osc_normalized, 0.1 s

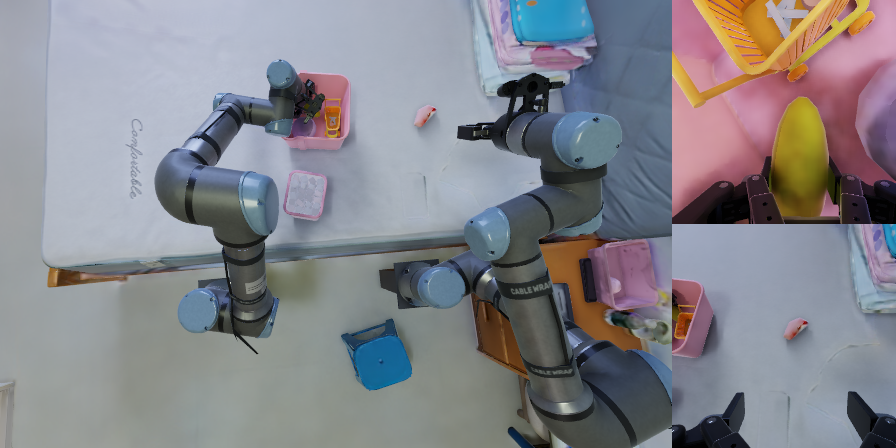R 379 -400 425, 47 -2 -88, 0 -100 2, 88. L 680 6 24, 22 -19 -96, -74 61 -29, 47. Camera 90 -6 1091, 13 -5 -99, -9 -100 4

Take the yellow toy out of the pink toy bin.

[0.000, 0.000, 0.000, 0.000, 0.000, 0.000, -1.00, 0.002, -0.001, 0.001, 0.004, -0.002, -0.003, 0.84]
